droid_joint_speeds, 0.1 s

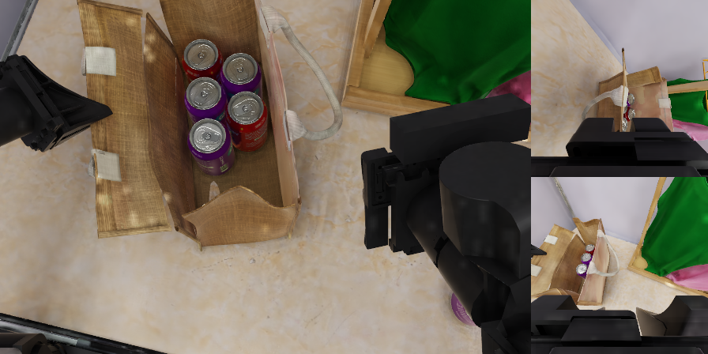R joints 37 79 90 -53 9 8, 293 -109 290, 68 31 -66, 42 -91 0, 59. L joints 12 72 57 -25 32 -41, 341 259 207, 74 -39 -54, 24 -60 76, 3. Camera 147 -3 762, 27 6 -96, 22 -98 0

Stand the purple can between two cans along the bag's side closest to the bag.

[0.73, 0.22, -0.21, 0.81, 0.84, 0.26, 0.38, 0.00, 0.00, 0.00, 0.00, 0.00, 0.00, 1.00]
